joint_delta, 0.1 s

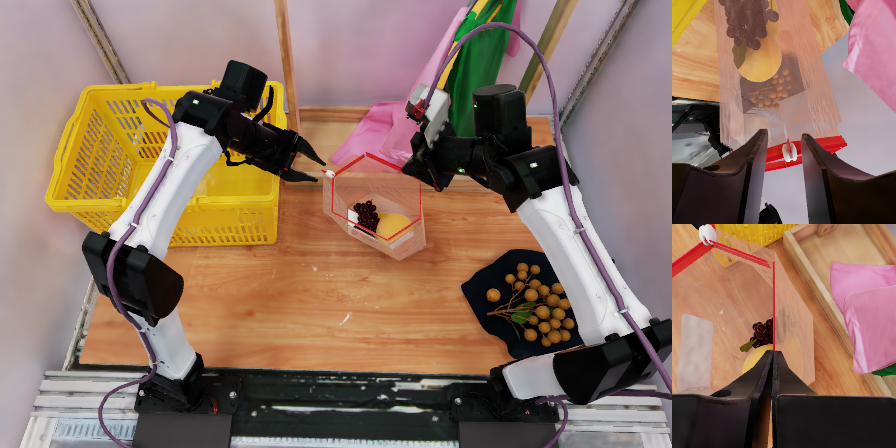R joints 21 80 91 -45 -32 -25, 324 -100 331, 46 74 -49, 86 -50 6, 1. L joints -21 103 112 -70 26 -81, 346 63 293, 24 -57 -79, 74 -42 53, 29. Camera -167 0 971, 51 3 -86, 3 -100 -1

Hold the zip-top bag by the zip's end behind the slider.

R500500500500500500499 L500495499501501500499
